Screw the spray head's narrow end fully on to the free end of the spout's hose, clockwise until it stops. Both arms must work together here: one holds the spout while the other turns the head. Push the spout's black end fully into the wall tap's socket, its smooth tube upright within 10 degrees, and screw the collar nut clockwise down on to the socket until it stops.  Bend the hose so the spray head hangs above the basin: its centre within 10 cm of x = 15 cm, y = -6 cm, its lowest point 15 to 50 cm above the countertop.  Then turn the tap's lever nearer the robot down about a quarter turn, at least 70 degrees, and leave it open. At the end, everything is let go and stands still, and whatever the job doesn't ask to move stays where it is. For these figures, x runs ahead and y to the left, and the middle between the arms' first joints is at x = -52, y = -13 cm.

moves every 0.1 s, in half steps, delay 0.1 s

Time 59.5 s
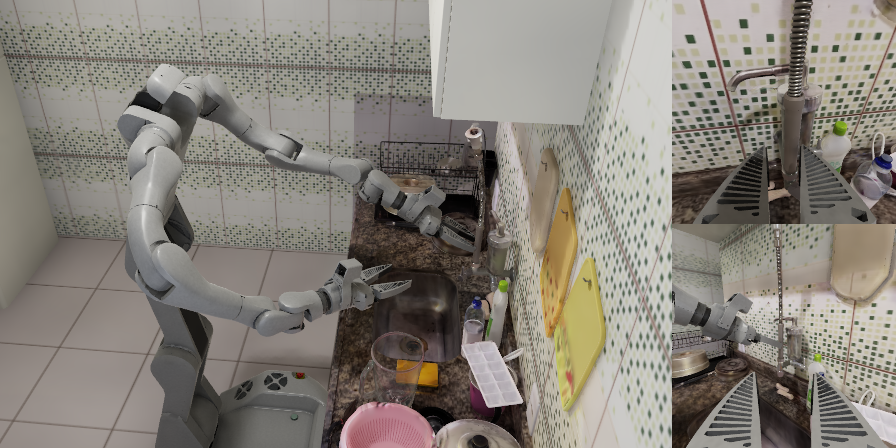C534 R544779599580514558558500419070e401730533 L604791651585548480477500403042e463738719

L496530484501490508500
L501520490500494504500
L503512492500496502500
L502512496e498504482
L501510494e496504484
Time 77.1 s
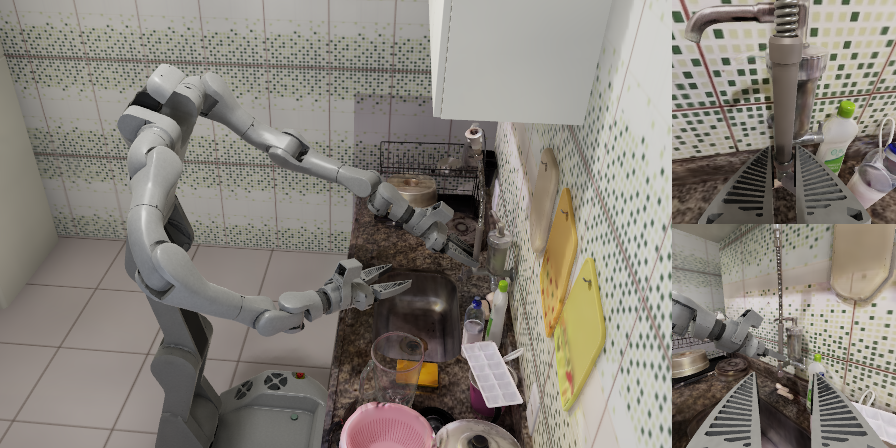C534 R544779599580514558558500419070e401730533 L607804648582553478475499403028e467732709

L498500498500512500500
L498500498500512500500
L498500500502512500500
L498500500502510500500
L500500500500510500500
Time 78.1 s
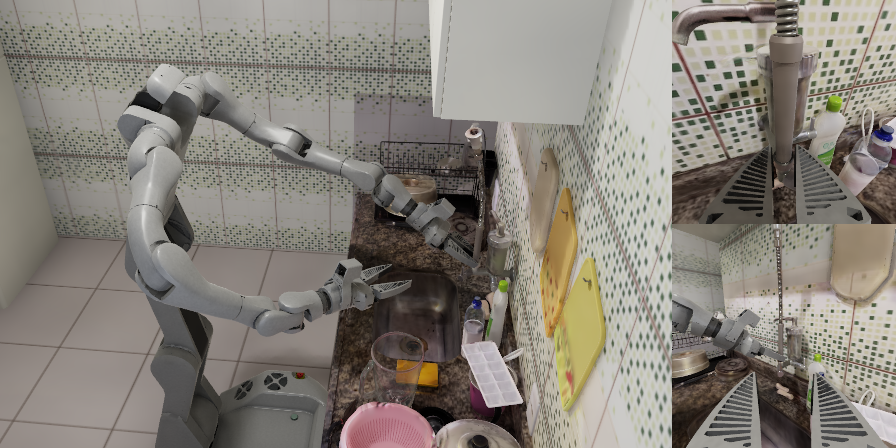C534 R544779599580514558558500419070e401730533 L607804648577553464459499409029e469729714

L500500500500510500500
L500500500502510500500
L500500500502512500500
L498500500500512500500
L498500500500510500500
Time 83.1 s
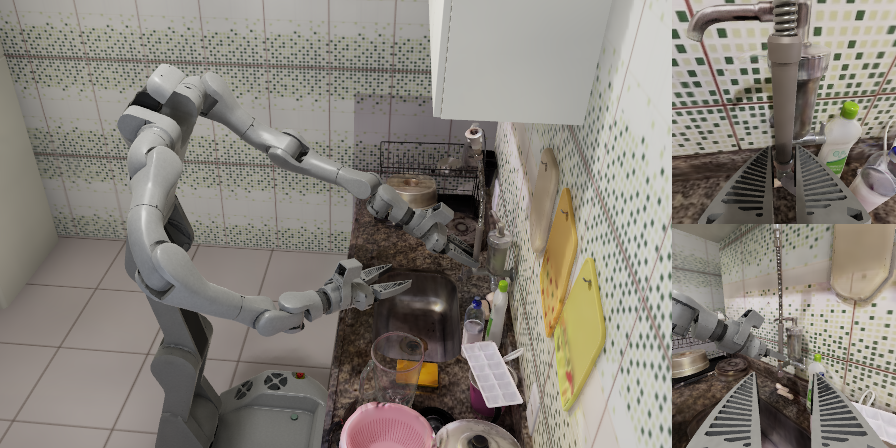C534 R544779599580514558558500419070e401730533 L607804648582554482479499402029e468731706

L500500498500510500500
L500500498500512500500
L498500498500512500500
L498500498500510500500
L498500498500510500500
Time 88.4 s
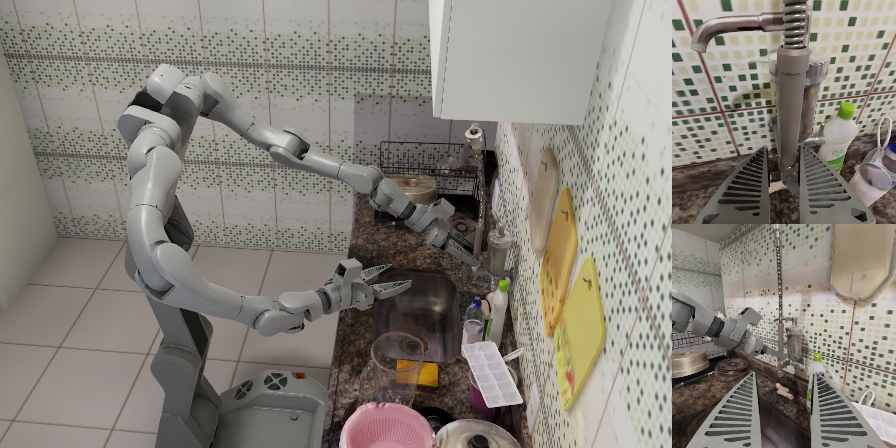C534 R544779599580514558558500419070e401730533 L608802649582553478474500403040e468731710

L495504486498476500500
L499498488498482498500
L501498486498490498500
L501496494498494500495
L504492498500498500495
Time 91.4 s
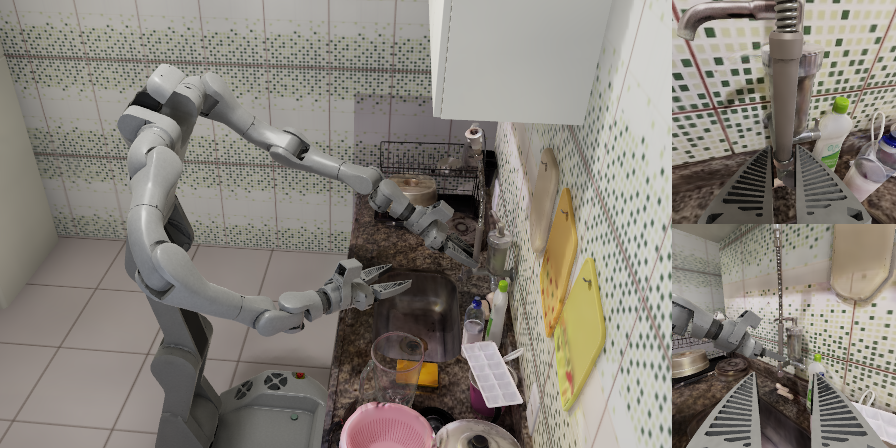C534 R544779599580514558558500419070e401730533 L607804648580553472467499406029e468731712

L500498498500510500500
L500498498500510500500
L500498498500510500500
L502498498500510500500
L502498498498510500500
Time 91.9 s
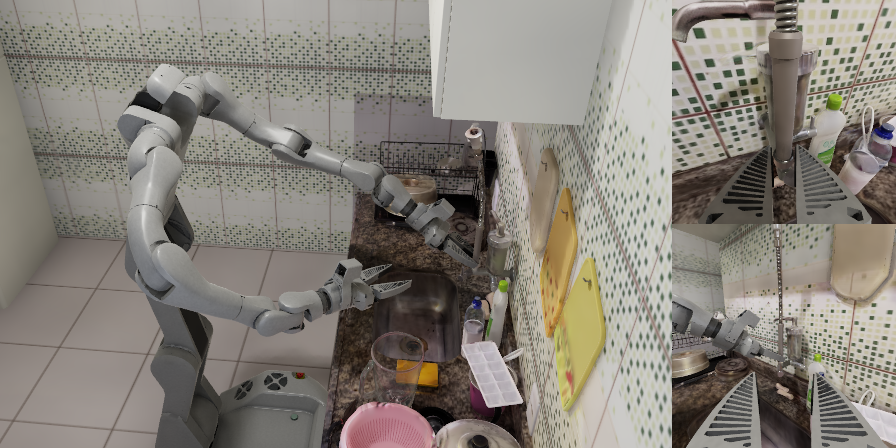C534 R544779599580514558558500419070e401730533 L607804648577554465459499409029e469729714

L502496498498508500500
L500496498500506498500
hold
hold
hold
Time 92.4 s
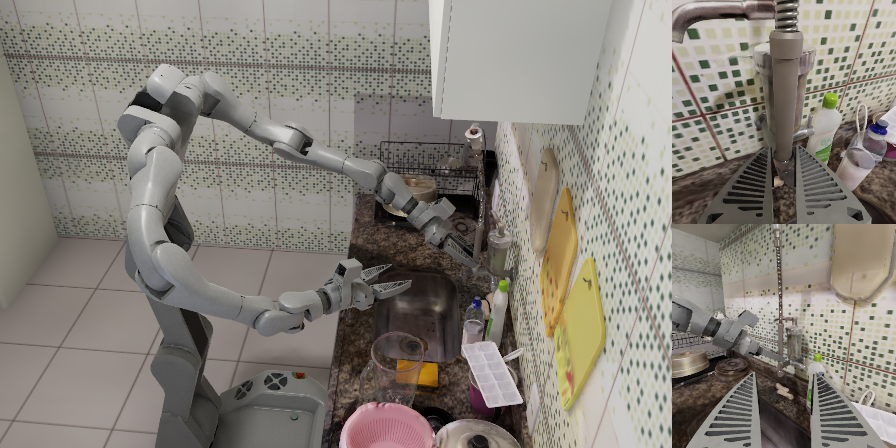C534 R544779599580514558558500419070e401730533 L607804648575553461454499411029e469728715

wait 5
L502498498500502500506
hold
hold
hold
hold
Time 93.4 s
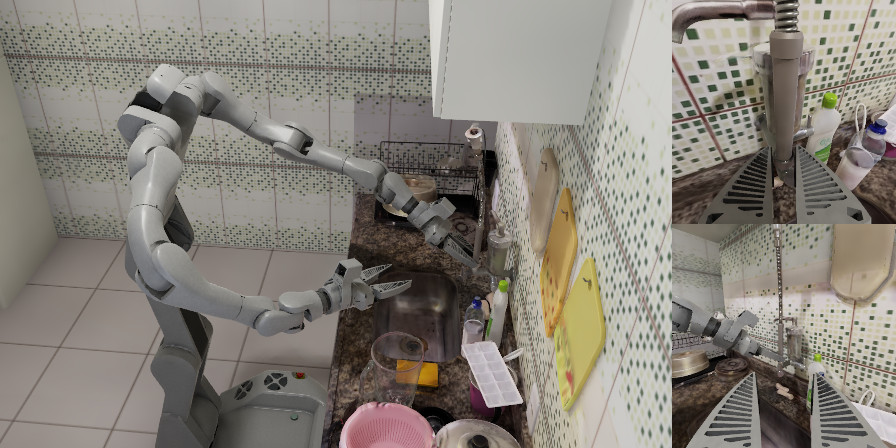C534 R544779599580514558558500419070e401730533 L607804648575553460453499412029e470727715

hold
L500498498500504500500
L500498498500506500500
L500498498500506500500
L502498498500506500500
L502498498498506500500
L502498498500506500500
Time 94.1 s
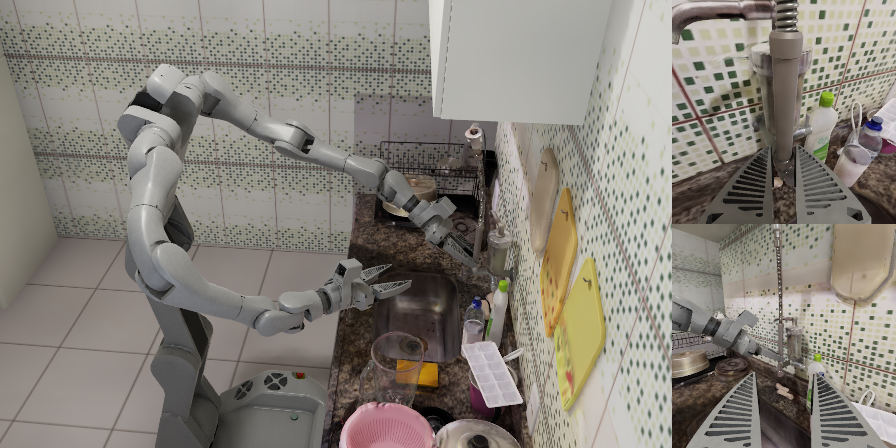C534 R544779599580514558558500419070e401730533 L607804648573553456449499414029e470726715

hold
hold
hold
hold
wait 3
L500498498500502500519
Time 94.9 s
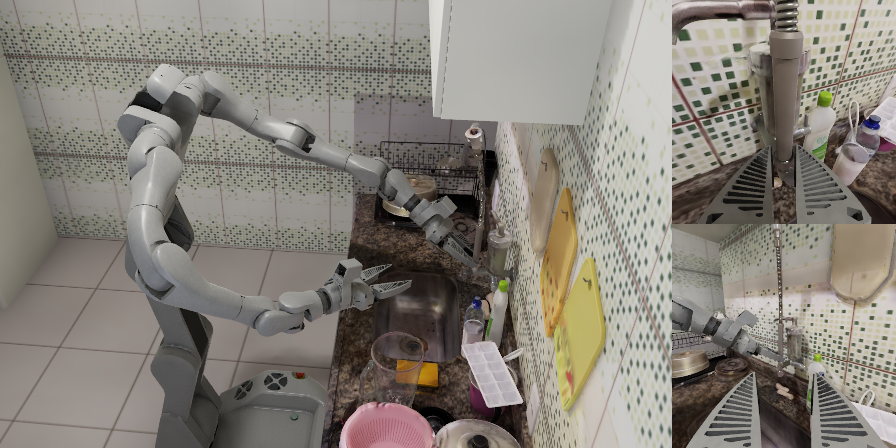C534 R544779599580514558558500419070e401730533 L607804648572553455447499415029e471724714

L500498498500502500519
L502500502500500500512
L501504506
L498502504
L498502504
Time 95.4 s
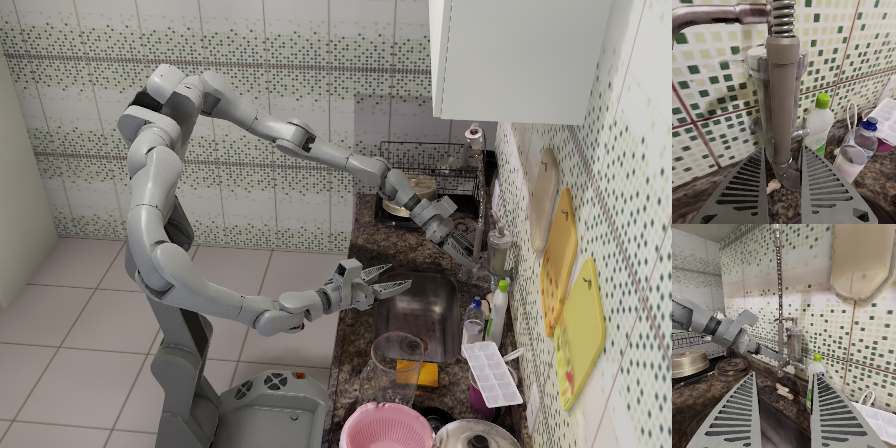C534 R544779599580514558558500419070e401730532 L607803646571553454446499416046e471724714

L497510508
R511472507 L487498513
R520446516 L475484516
R528428517 L468480521
R528428517 L465484528
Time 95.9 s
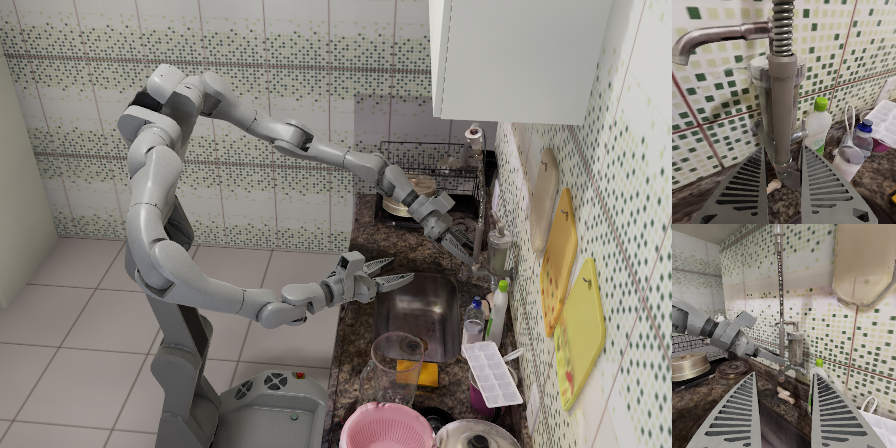C534 R546774602580515558559500419070e402728532 L605800648572552454446500416046e468728721

R528428519498502500500 L465482534500498500500
R526428520 L465482536
R526428520 L462486542498498500500
R528428517500502502500 L461484550498496500500
R526428520 L461488554500496498500
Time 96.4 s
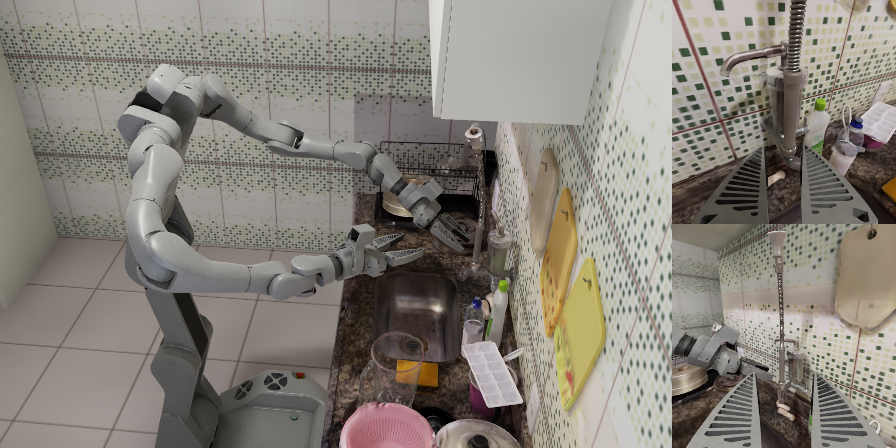C534 R552757607581516557558500418070e405723530 L597793657573551455448499415046e460735736

R524428520498500500505e518496502 L459490556498498498500
R526428520498500500505e520500504 L458490560498496498500
R516456525 L458490564
R510476517 L469500535
R516454517 L472498539500498498500e463516528
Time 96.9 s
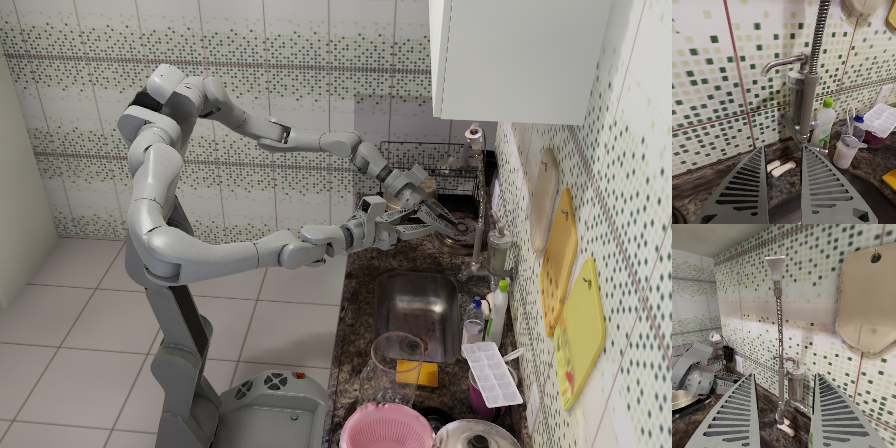C534 R558741611581517556557500418074e410721531 L589789671576549457451500413046e449739749

R520442520 L465486550498496496500e449518535
R524426524500502500500 L455494557498496498500
R516452517 L467502533
R514452519 L469498535500498500500
R520444520 L467486549498498498500
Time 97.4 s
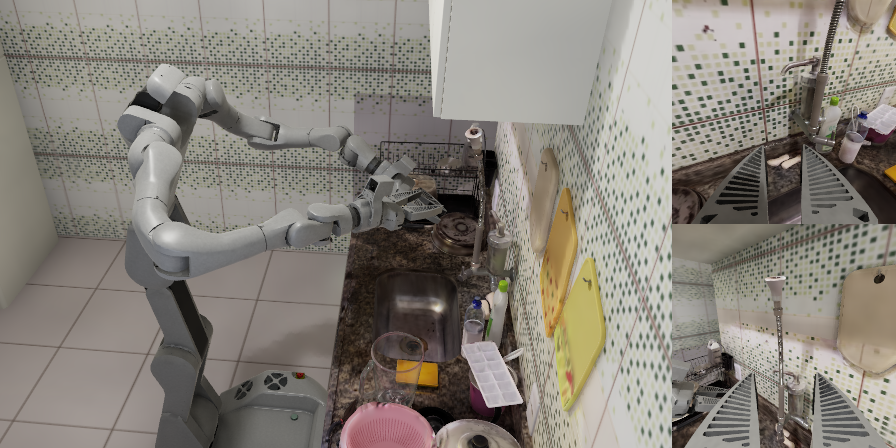C534 R562730615581518555556500417074e416718532 L582785683578546458453499411046e439741757

R524426522500500500500e542500516 L460488560500496498500
R515452515e529506513 L471496533
R512474519 L471494531498498498500
R518460520498502504500 L466480546496498496500
R524428522 L459484554498498496500
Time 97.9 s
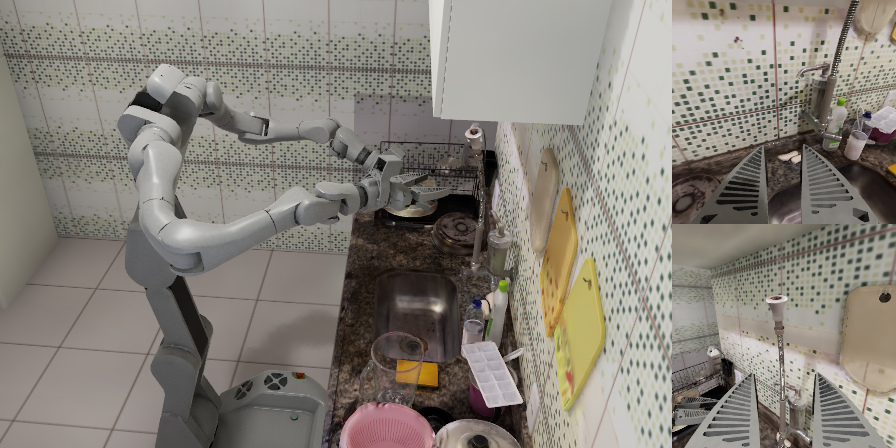C534 R567718619581519555556500417074e423718535 L575781695581544461457499410046e429739764

R516450517 L471496529
R516450517 L484504504
R520440518 L495498492
R522430522 L497494492
R514450517500500500500e536490521 L497494492
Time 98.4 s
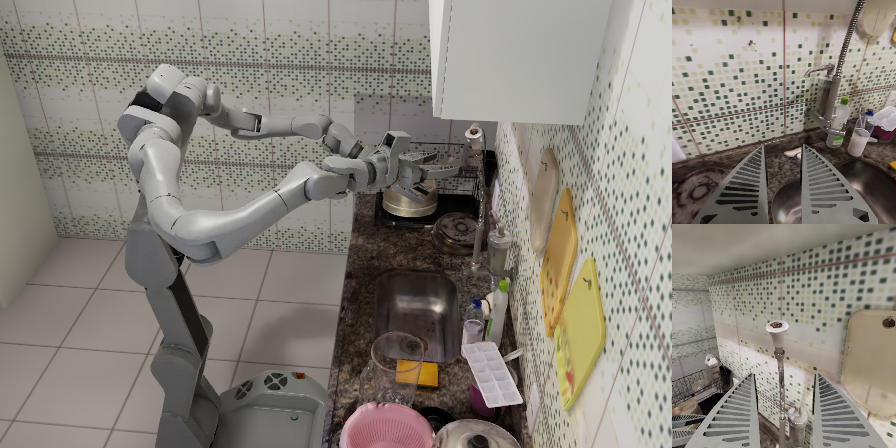C534 R572705623582520554555500417074e432714538 L571780701582543462458500409046e423738768

R511458513500500500505e530492521 L498496496
R511472513500500502505
R511470513
R507466511
R507472507
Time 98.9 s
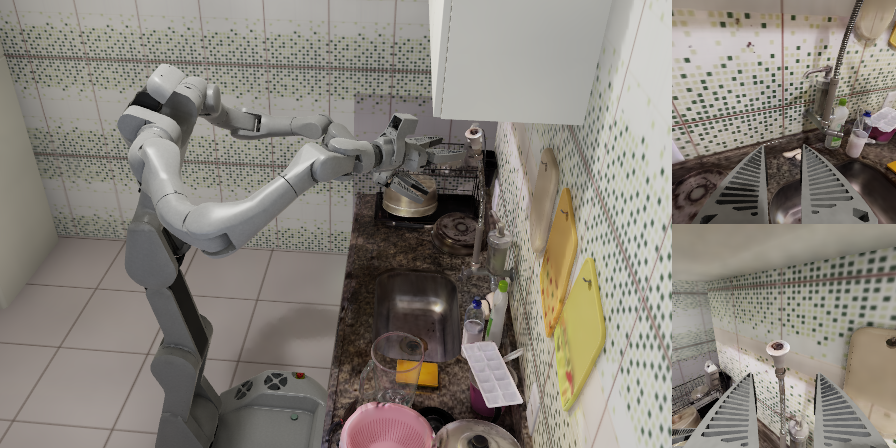C534 R575696626582520554555500417078e439711542 L571780701582543461457499410046e423738768

R505478506
R505482506
R503484506
R503484506498500500500
R503486506
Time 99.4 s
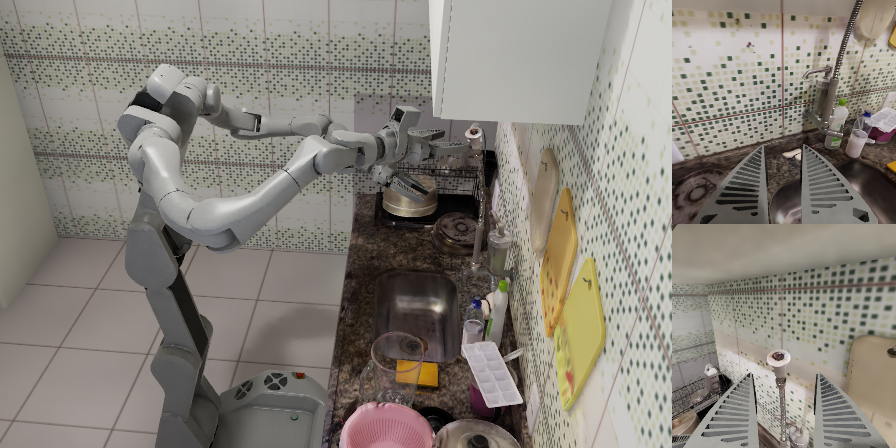C534 R576692627582520554555500417078e441709544 L571780701582543461457499410046e423738768

R505486506
R502492504
hold
hold
hold
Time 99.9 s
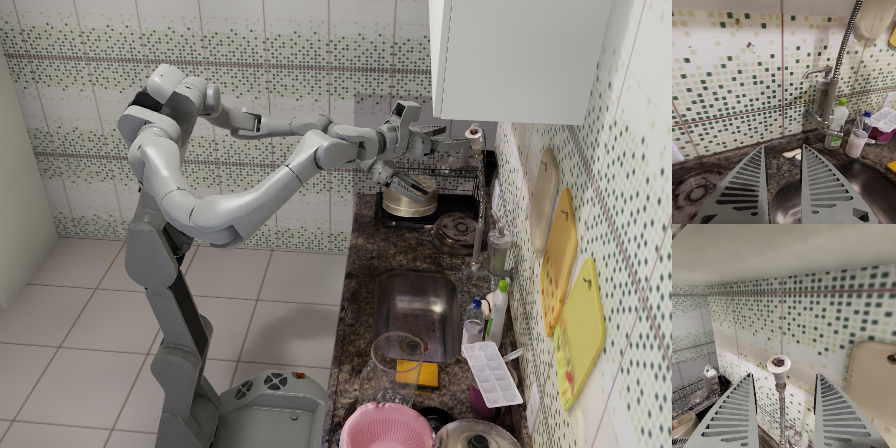C534 R577690628582520554555499417078e443708546 L571780701582543461457499410046e423738768

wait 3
R520508522500508502500
R538512542500514502500
R527510548502508502500
R524506538502506500496
R529504529
R527502530500504500500
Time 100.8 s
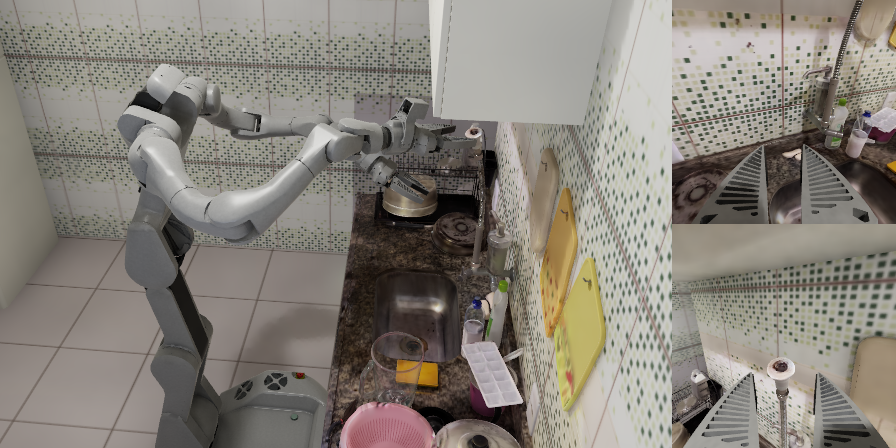C534 R584693635586522547548501412076e450709553 L571780701582543461457499410046e423738768

R522496518
R517498514500502498489
R517500508500502498489
R517498506
R515496505
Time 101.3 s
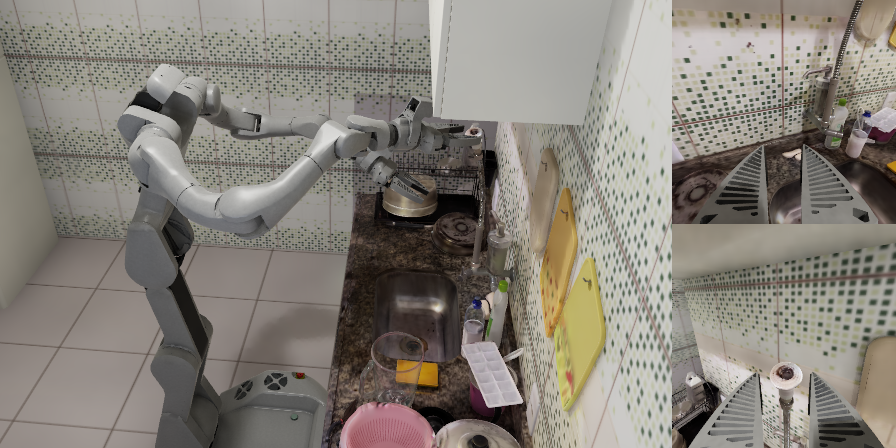C534 R589694640586522545546501411063e453709558 L571780701582543461457499410046e423738768

R513496507
R511496507
R511496505
R511496505
R506494503500500498473
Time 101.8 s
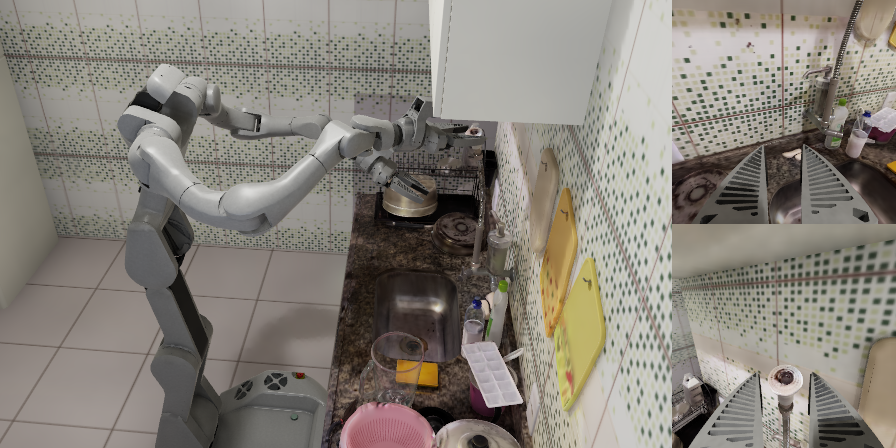C534 R591695641587522545546501411063e455709560 L571780701582543461457499410046e423738768

R502494502500500498473
R502494500500500498489
R502494500500500498492
R502494500500500498492
R502494500500500498492
R502496500
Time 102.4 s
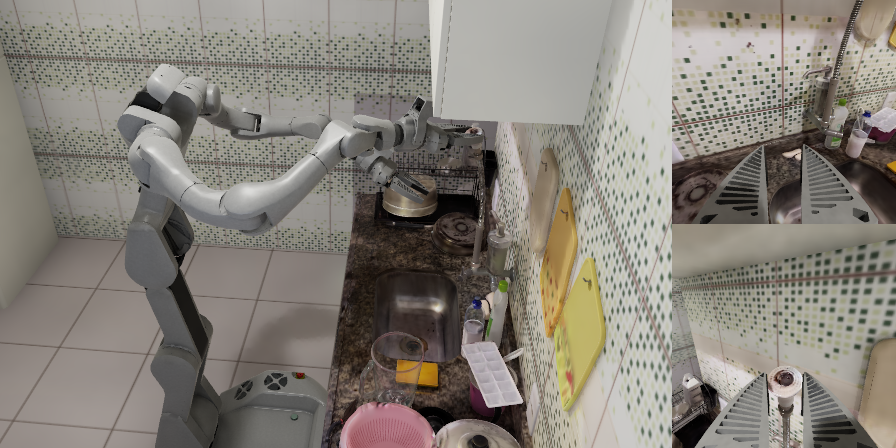C534 R592695641587522545546501411044e455709560 L571780701582543461457499410046e423738768

R502496500
R502496498
R500496498
hold
R473506495502506498490
R447516489502514496490
R434526486502516496490
R435530488502516496490
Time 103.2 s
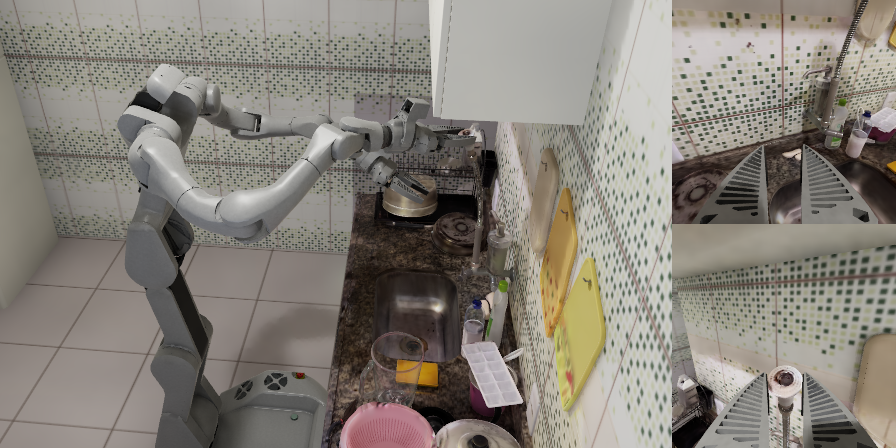C534 R585696640590520540540500409044e452713558 L571780701582543461457499410046e423738768

R435534494504518498490
R436536500504518498490
R437542510502518498490e481560514
R437544514502518496490e484566526
R440550524502516496490
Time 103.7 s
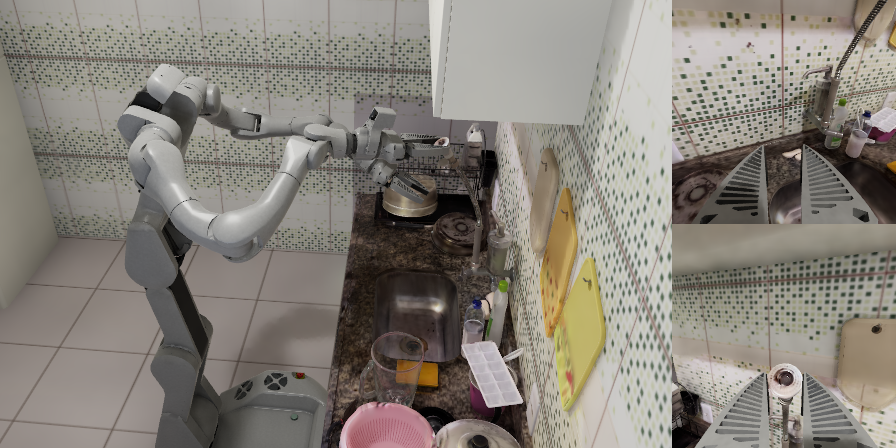C534 R570703639596514524524500403044e445727558 L571780701582543461457499410046e423738768

R442554528502516498490
R445558532502514498490
R439578530506518501490e403676719
R438588540506516503490e397614659
R445586550504510504490
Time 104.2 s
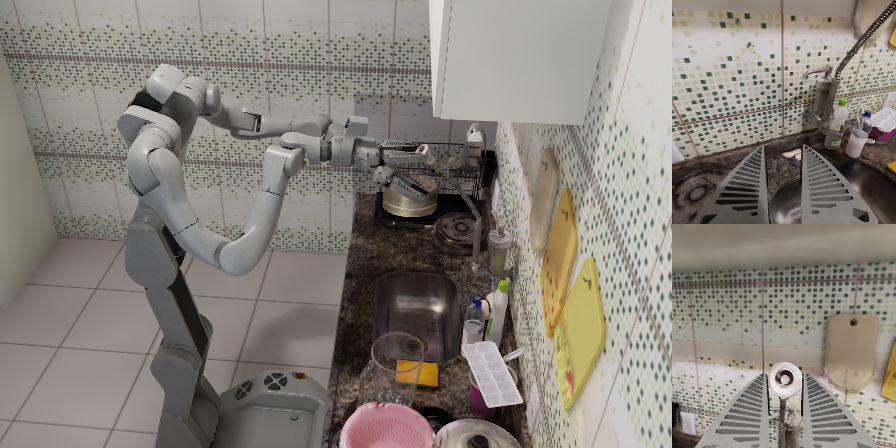C534 R557711643599507507508499400043e434756588 L571780701582543461457499410046e423738768

R454582547502508502490
R460578538500510500490e420540548
R465582536500510500490e422534542
R467586537500508502490
R471588533500506500490
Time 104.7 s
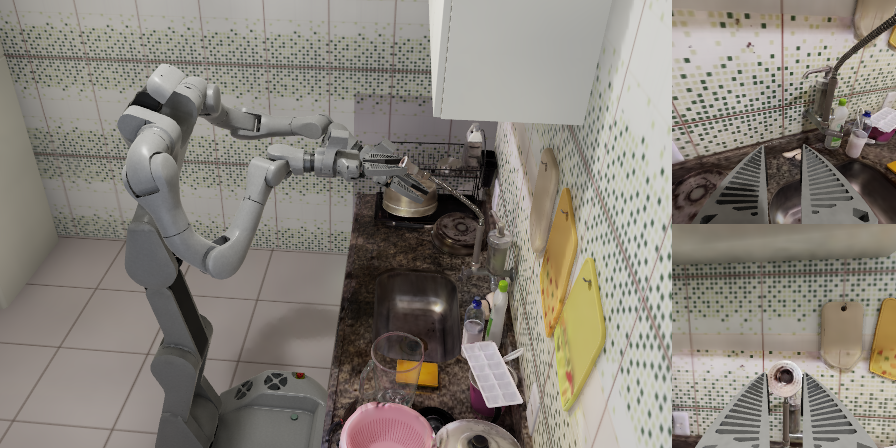C534 R547726652600502497497501400043e415768603 L571780701582543461457499410046e423738768

R476586526500506498490e426520525
R480588520498506500490e423518530
R478598522498504502490
R486596517498502500490
R491594511498500498490e439508518
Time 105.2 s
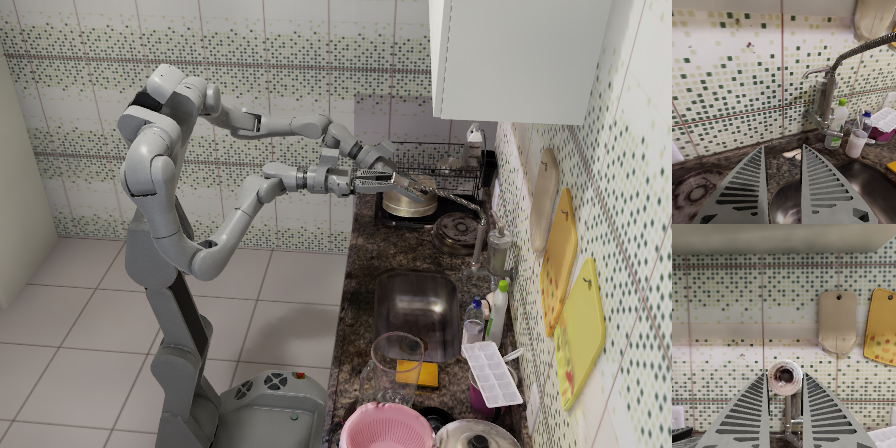C534 R542742657600497491491501400043e401772607 L571780701582543461457499410046e423738768

R495594507498500498490e436504526
R494606505500500502504
R500594502
R504574502498500500490e472496527
R504560502e471494535
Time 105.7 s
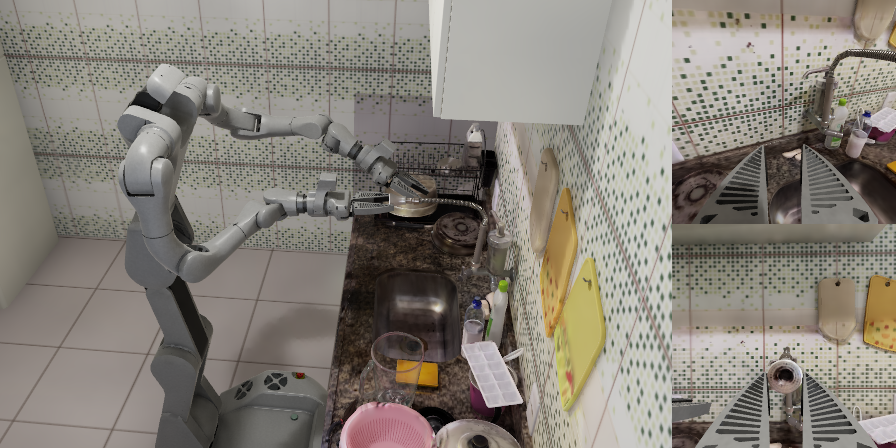C534 R542760658599492490491501400043e392772610 L571780701582543461457499410046e423738768

R500548502500500504504
R502540500
R504536500500500502490e488496521
R506534497e487494527
R502532500500500502504
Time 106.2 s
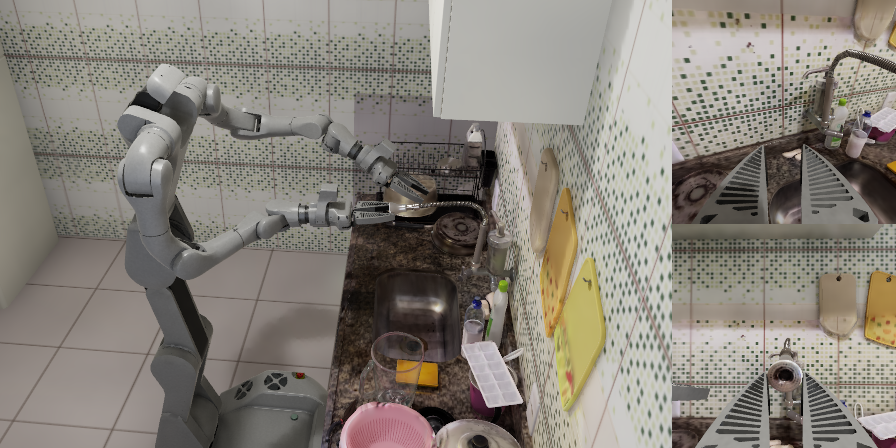C534 R543767658599491491491501400043e389771615 L571780701582543461457499410046e423738768

R502530500
R502526498
R504522498498500500490e494494519
R506520495e494494521
R502524498502502502504
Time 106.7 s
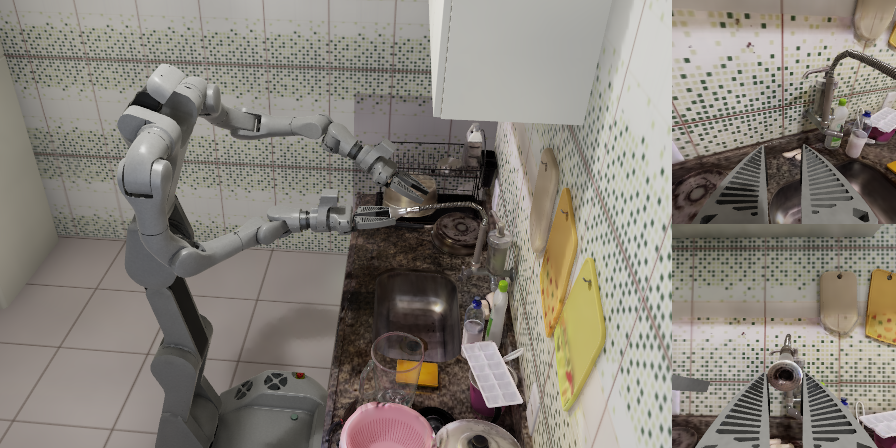C534 R544771658599489491491500400043e388771618 L571780701582543461457499410046e423738768

R502520498
R502516498
R502510496498500504490
R502508496
R502510496500500502504
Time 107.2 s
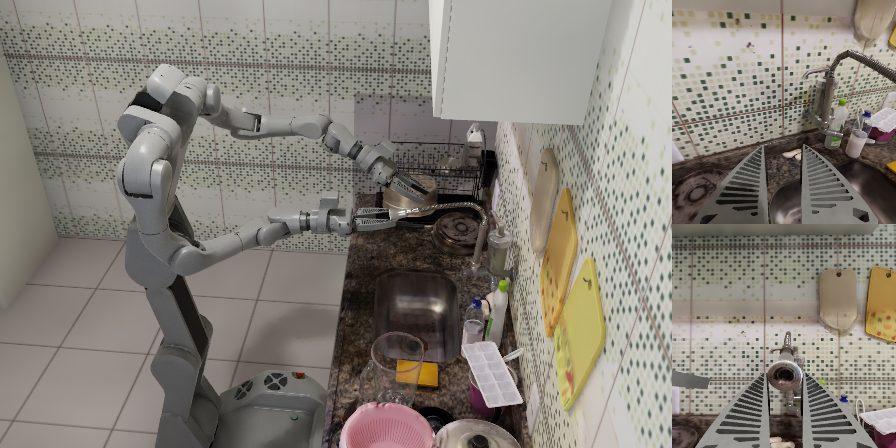C534 R544772658599489491491501400043e388770620 L571780701582543461457499410046e423738768

R502512496
R502510496
R502506496
R500504498
R500506498
R500506498
R500504498500500502490
R500504498500500502540
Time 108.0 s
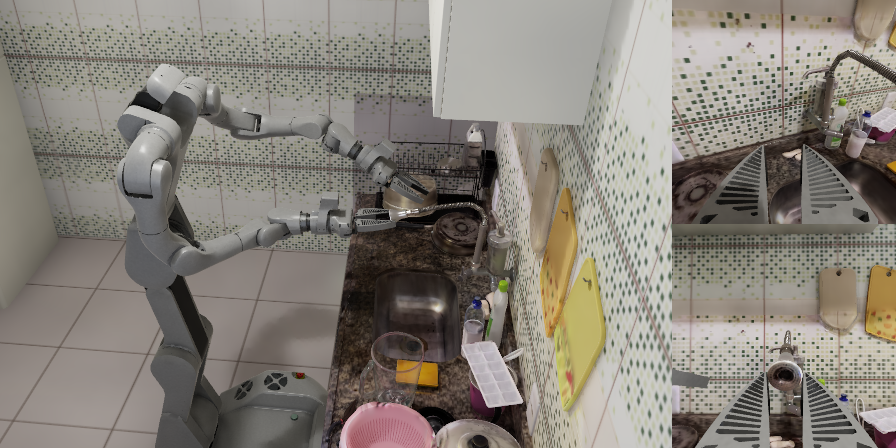C534 R544773658599490491491501400043e388770620 L571780701582543461457499410046e423738768

R500504498498500502540
R500502500498500500528
R500502502500500500507
R500498502
R500496500
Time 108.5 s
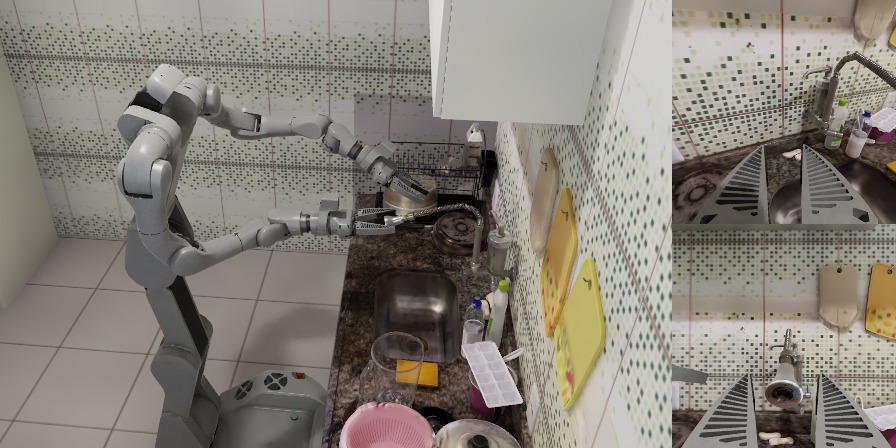C534 R544774658599491491491500400083e387770620 L571780701582543461457499410046e423738768

R500496500
hold
R470500503
R440504506
R437512510
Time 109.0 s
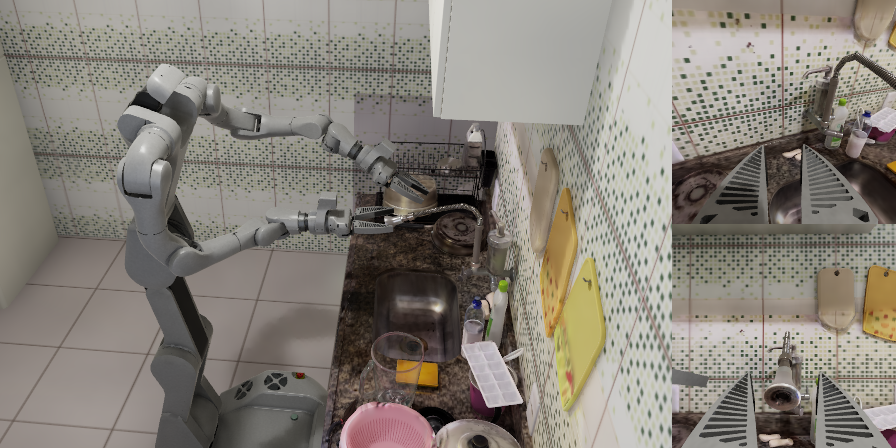C534 R541773657599490490490501400084e385770619 L571780701582543461457499410046e423738768

R437516496498498504500e433496496
R430516487498496504500e418494488
R453520489
R471520469499492510500
R476514444499488512500
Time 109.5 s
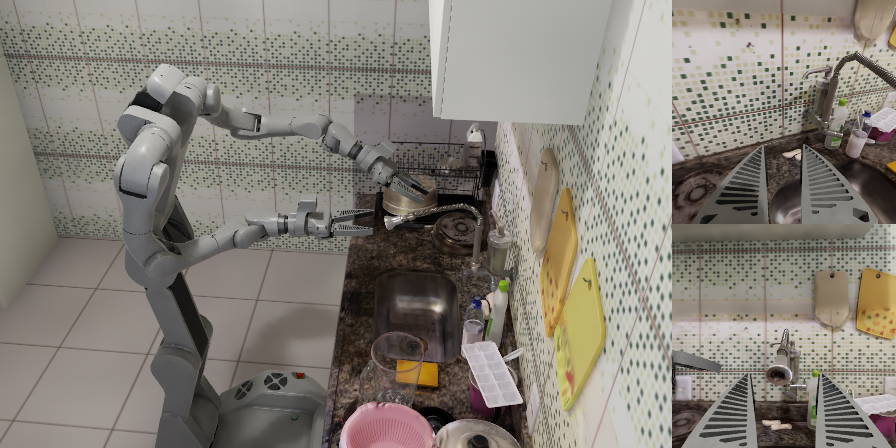C534 R528775656599492493493501400084e370770616 L571780701582543461457499410046e423738768

R475516450499490510500
R483518451497488512500
R492518438500486516500
R490516437500486516500e467494449
R507522447500486518495
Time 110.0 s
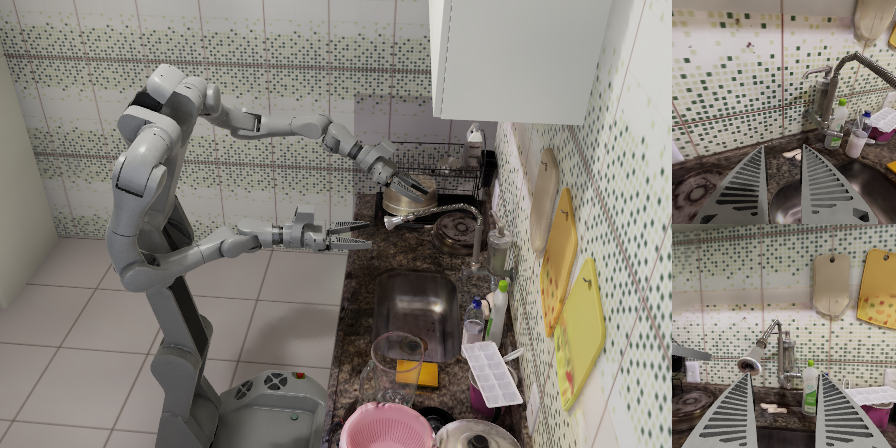C534 R525776641600503504503501400084e362770603 L571780701582543461457499410046e423738768

R523530450504486522495
R519518468503492514500
R535512487503494510488
R557522490506494516488
R563518486508496515495
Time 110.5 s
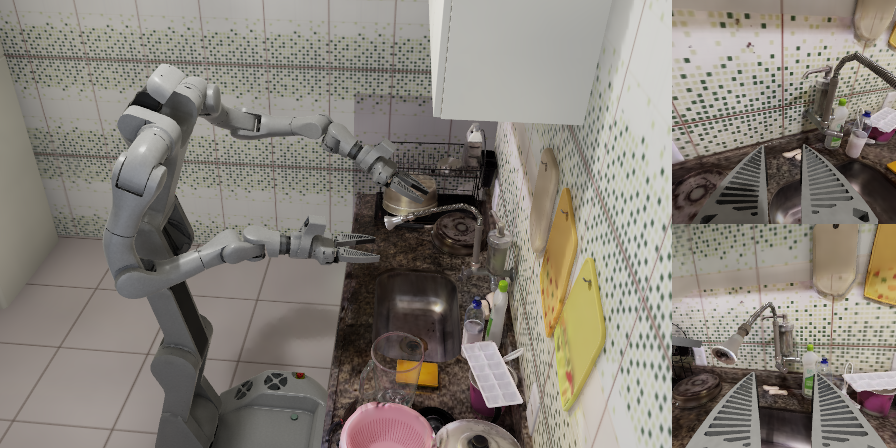C534 R531782631598517512512505401069e365771597 L571780701582543461457499410046e423738768

R564516492507496513489
R568520493508496515489
R569518491508496515495
R569516491510496515489
R572518493510496515488
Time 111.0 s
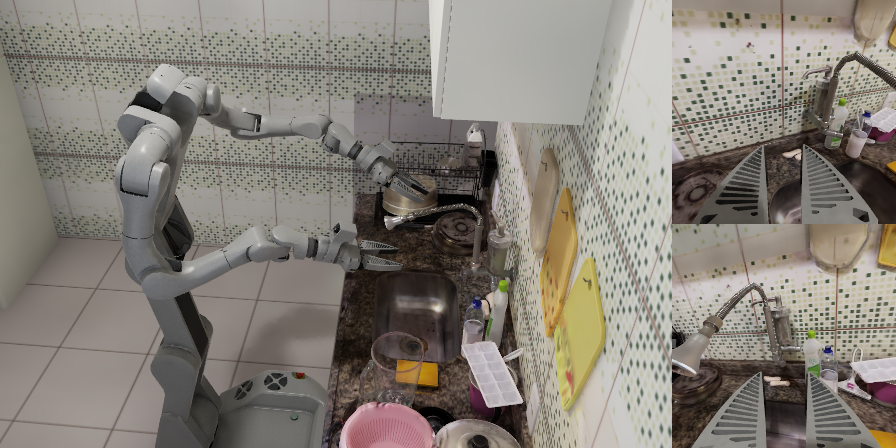C534 R547788628594529517513514402051e384774599 L571780701582543461457499410046e423738768

R570516493508496515495
R570516493508496515489
R572516493510496515489
R572514493510496515495
R570516499507496513489
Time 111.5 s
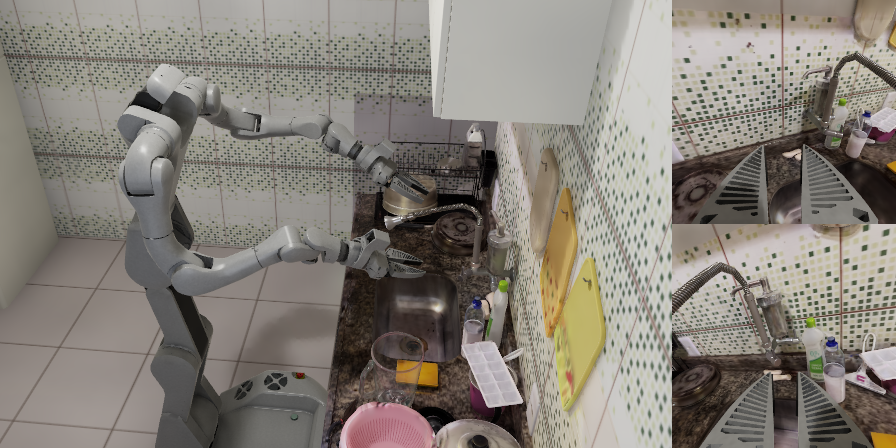C534 R564795626588541523514524404029e406771601 L571780701582543461457499410046e423738768

R571518505507496511489
R565516506507498509495
R564514516505498506492e566464520
R565516528502498502492
R561516528502500502500
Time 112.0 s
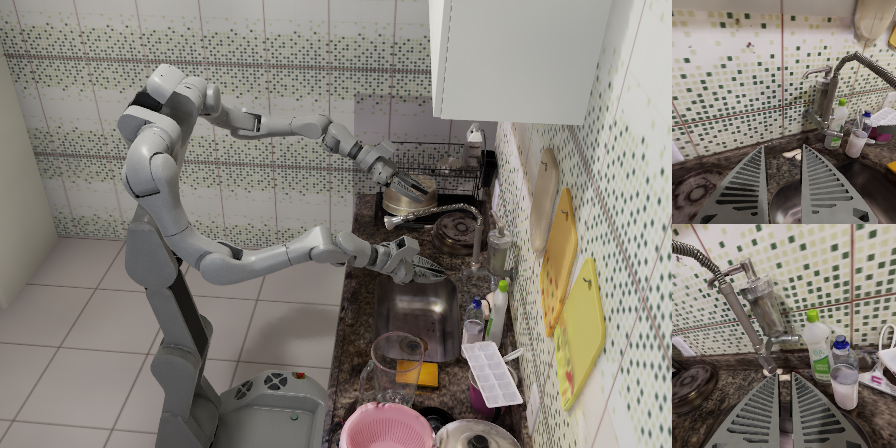C534 R579801627584548527513530405011e425763603 L571780701582543461457499410046e423738768

R558518535500500500496
R554516535
R545514532
R530504521500498500505
R526504518
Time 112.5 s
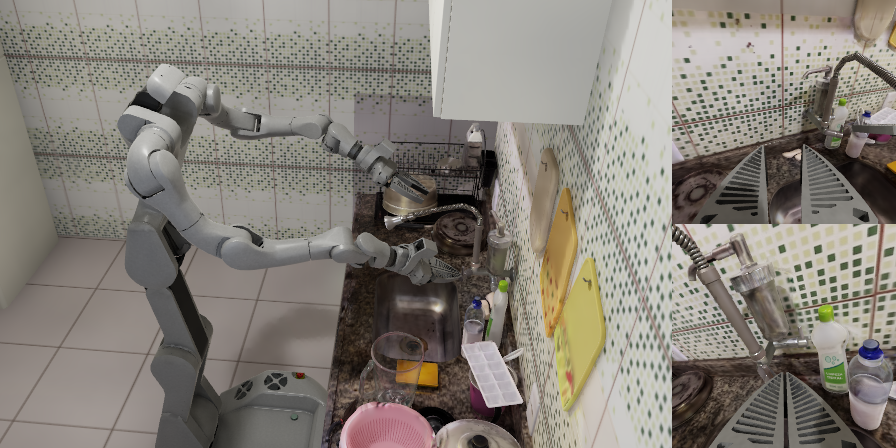C534 R592807634583548527513531406000e437754608 L571780701582543461457499410046e423738768

R526506516
R523504514
R519502512
R513500511
R511500509
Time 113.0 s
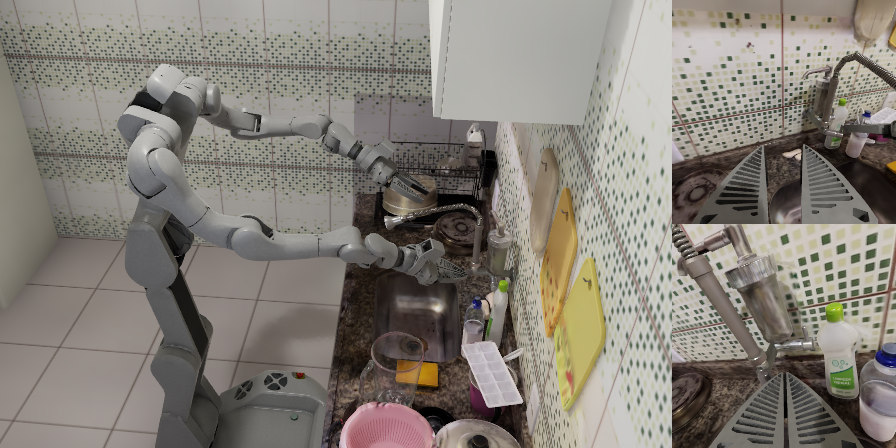C534 R596810637583548527513531406000e443748611 L571780701582543461457499410046e423738768

R511502507
R513502507
R513500507
R513498507
R511498505
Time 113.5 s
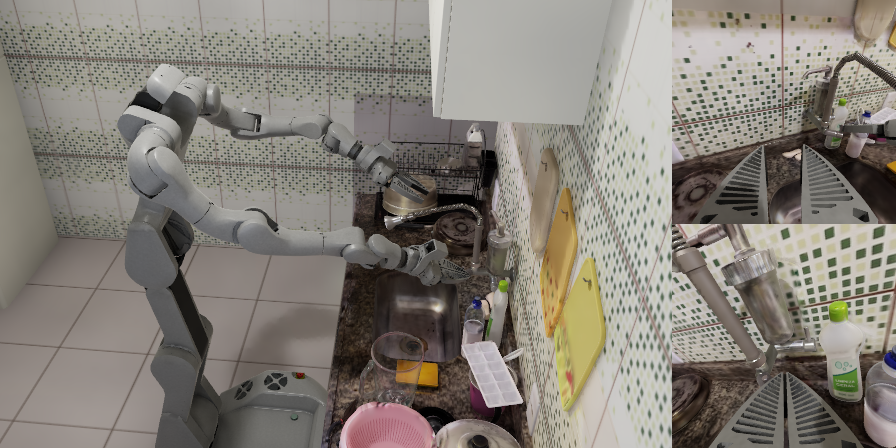C534 R599811638583548527513531406000e447743612 L571780701582543461457499410046e423738768

R507498505
R503496506
R501496506
R501496506
R499498506
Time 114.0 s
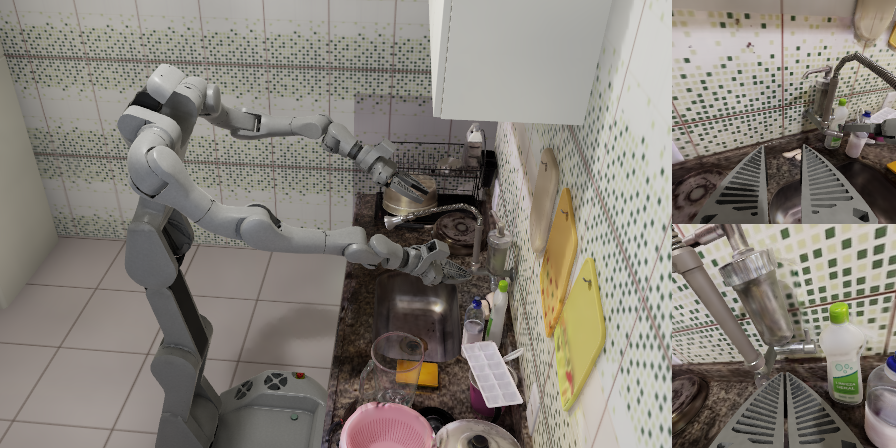C534 R600811637583548527513531406000e448741613 L571780701582543461457499410046e423738768

R499498506
R499498506
R501498506
R500498504
R497496508
